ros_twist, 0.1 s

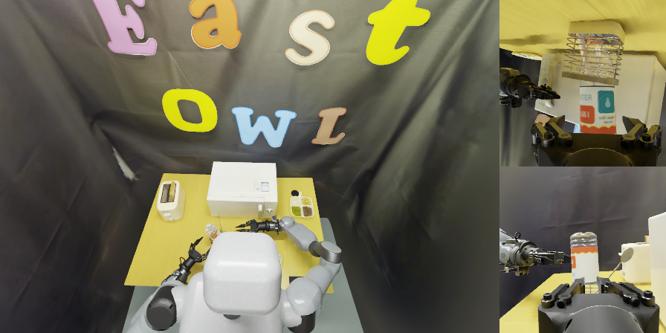R 423 34 154, -14 99 -1, 99 14 -6, 21. L 342 199 156, 84 -54 -7, 52 84 -15, 88. Camera -72 -51 1382, 62 2 -78, 3 -100 0

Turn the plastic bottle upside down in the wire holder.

right_twist: {linear: {x: 0.006, y: -0.001, z: 0.003}, angular: {x: 0.00, y: 0.00, z: 0.00}}
right_gripper: {position: 0.021}
left_twist: {linear: {x: 0.000, y: 0.000, z: 0.000}, angular: {x: 0.00, y: 0.00, z: 0.00}}
left_gripper: {position: 0.089}
